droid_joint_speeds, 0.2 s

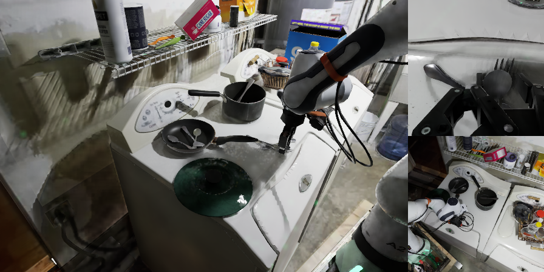R joints -8 -13 -10 -158 -5 147 -32, 370 -112 18, 0 -1 -100, -34 94 -1, 48. Camera 13 533 548, 64 -50 -58, -60 -80 2

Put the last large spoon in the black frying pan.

[0.01, 0.00, -0.01, 0.00, 0.01, 0.01, -0.01, 0.50]
